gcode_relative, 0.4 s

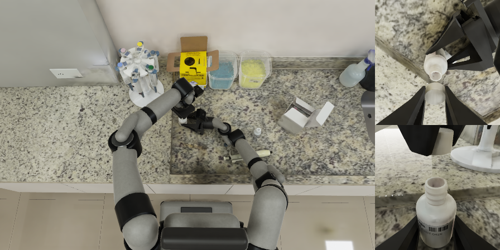R 483 62 25, 15 97 -18, 99 -15 1, 36. L 483 71 112, -1 -1 -100, -72 -69 1, 22. Camera 15 27 1242, 35 2 -94, 1 -100 -1

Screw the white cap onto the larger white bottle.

T1 G91 G1 X1.3 Y-0.2 Z0.8 A0.1 B0.1 C-0.1 S27.4
T2 G91 G1 X2.4 Y-0.9 Z-8.7 A-0.2 B-0.4 C-0.2 S11.2
